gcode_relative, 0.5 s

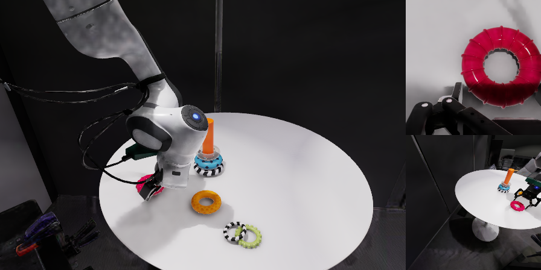R 482 49 7, -7 49 -87, 99 16 1, 88. Camera 175 -494 537, 60 64 -48, 72 -69 -2

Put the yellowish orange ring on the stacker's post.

G91 G1 X1.2 Y-5.5 Z11.5 A0.1 B0.1 C0.0 S88.4
